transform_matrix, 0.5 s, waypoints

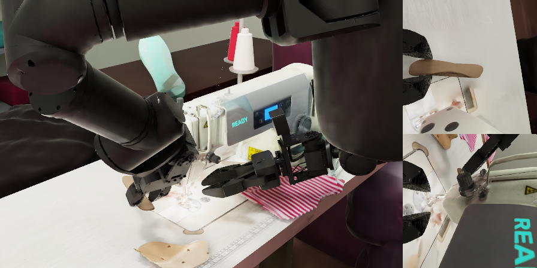R 372 1 42, 67 68 -29, 71 -71 0, 33. L 417 147 52, 58 -19 -79, -29 -96 1, 26. Camera -257 693 570, 63 -67 -39, -73 -68 0
right matrix: 0.207 0.709 0.674 0.372 0.205 -0.705 0.679 0.001 0.957 -0.002 -0.291 0.042; gripper: 0.033
left matrix: 0.758 -0.291 0.584 0.417 -0.223 -0.957 -0.187 0.147 0.613 0.011 -0.790 0.052; gripper: 0.026

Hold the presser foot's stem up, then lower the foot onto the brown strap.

right matrix: 0.206 0.709 0.675 0.372 0.206 -0.705 0.678 0.000 0.957 -0.001 -0.291 0.042; gripper: 0.032
left matrix: 0.832 -0.189 0.521 0.360 -0.161 -0.982 -0.100 0.136 0.531 0.000 -0.848 0.054; gripper: 0.000
